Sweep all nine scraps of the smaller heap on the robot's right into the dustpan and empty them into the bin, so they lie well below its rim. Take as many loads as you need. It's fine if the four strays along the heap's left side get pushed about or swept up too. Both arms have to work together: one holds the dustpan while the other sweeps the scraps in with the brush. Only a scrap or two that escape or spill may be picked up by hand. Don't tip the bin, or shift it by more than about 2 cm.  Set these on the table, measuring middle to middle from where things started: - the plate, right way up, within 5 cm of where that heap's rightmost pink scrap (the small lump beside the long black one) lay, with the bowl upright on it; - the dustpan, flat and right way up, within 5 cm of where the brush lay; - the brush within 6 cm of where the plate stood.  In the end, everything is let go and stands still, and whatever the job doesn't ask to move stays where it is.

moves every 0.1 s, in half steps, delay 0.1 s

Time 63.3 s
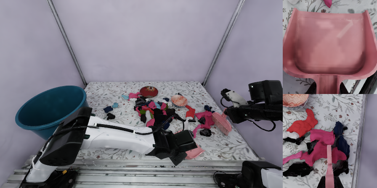C540 R604603333504577563592473527008 L541635301546584529553501415026

R468508486497422508493 L497510498
R467506485492422512493 L496510499
R466500487490424515493 L494508498
R460490492485442526493 L493506500
R453488490479458534493 L496504499
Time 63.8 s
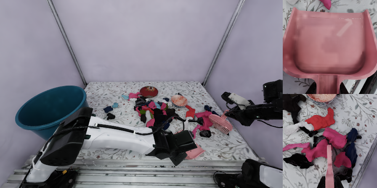C540 R605604332480580556577478559008 L542636300546584529552500415026

R447488486479488539493 L494502501
R446490483478510540493 L496502499
R439494473481522535493 L496502499
R429492469484528530493 L496502499
R426496463488524525493 L496502502
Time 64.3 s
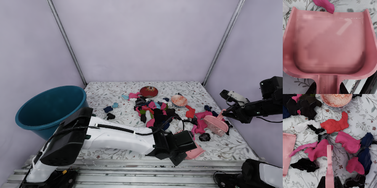C540 R598602331466581548577494564008 L542636300547584529552500415026

R431504459489522519493 L496500502
R442512464488518514493 L496500502
R446514469489516509493
R449514473490514508493
R449516473490514508493
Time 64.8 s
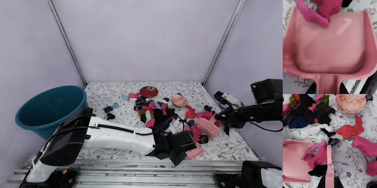C540 R585600324464579549580499560008 L542636300547584529552500415026

R450514474491514506493
R452514475491516506493
R452512478491518506493
R452510478492522504493
R471482490492520504493
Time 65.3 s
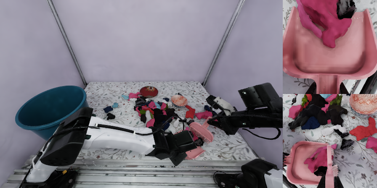C540 R574601318463580548580500560008 L542636300546584529552500415026

R486454503494520506493
R504426512496518507493
R507410514497514505493
R528424505493518500493
R548442494488524497493
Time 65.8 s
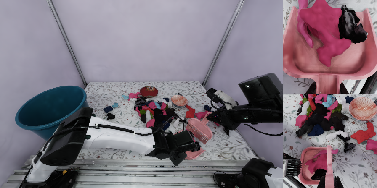C540 R570589318464578550583502556008 L542636300546584529552500415026

R569466486483530493493
R582482483480536491493
R583492481480536491493
R573496481480530491493
R560496482484522492493
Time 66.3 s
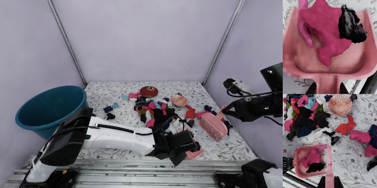C540 R583581317477582553593503537008 L541636300546584528552500415026

R538498487487512494493
R528498490489508495493
R524498492491506496493
R525496495491508496493
R524496497492508497493
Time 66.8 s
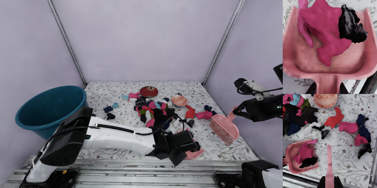C540 R591580315485584552597501526008 L541636300546584528552500415026

R518496495492506497493
R517496497492506497493
R518494498494506498493
R518496498494506498493
R513498499494504498493
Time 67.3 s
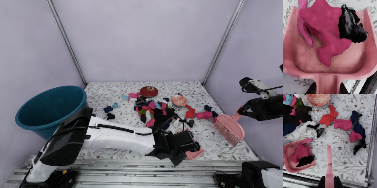C540 R595579314490586551598500520008 L541636300546584528552500415026

R506500499
hold
hold
hold
hold
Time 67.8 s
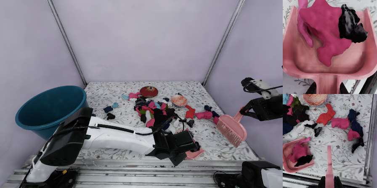C540 R596579313491586550598499519008 L541636300546584528552500415026

hold
hold
hold
hold
hold
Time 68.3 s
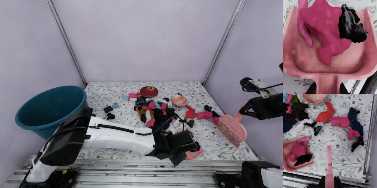C540 R596579314491587548598499519008 L541636300546584528552500415026

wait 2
R507500512505516503493 L498478499507500490490
R516500523507532504493 L495456497511500481490
R524502533509548504493 L492434494517500471490
R531504543512558503493 L496406495520500463490
R535506548512564503493 L509376497526500455490
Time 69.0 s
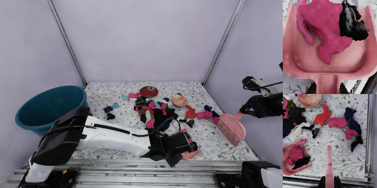C540 R597579316495586550600501508008 L536638300545584529552502415026

R538512552512566503493 L522352500528500444490
R531512540509552501493 L542354506525500445490
R522510529507536500493 L561354510522500442490
R514510519506522499493 L580356513517500442490
R511508512504514498493 L579362512516498443490
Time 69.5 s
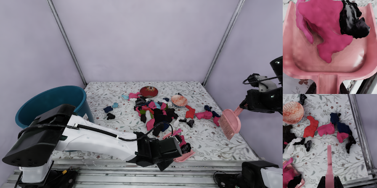C540 R601579321507584553598504482008 L527637298545583533551507414026

R508510510504510498493 L577364511515498445490
R506510509502508497493 L576364512515498445490
R504508508502506497493 L574370509512500446490
R513504516506520499493 L554362512511500447490
R521502526507536500493 L529368517510498453490
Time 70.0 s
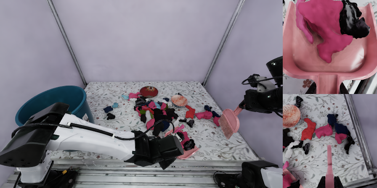C540 R602580322510584554597503477008 L530629298551577537552507415026

R528504533509548501493 L499384523505496465490
R530504537511556502493 L478404529501496477490
R535504538511560502493 L468418534498494484490
R538502537512562503493 L457430539495494489490
R538502537512562503493 L450440539494494491490
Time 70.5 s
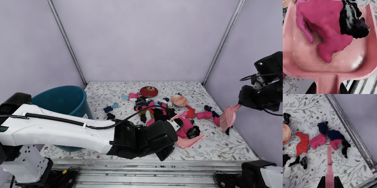C540 R606581328524582553587506452008 L526608301561568540554502416026

R538498537512562503493 L449444533493496493490
R536494536513562502493 L449444529493498493490
R536486536516562501493 L452444525494498491490
R538482537519562501493 L452448525494498491490
R539482536519562501493 L450450524492498490490
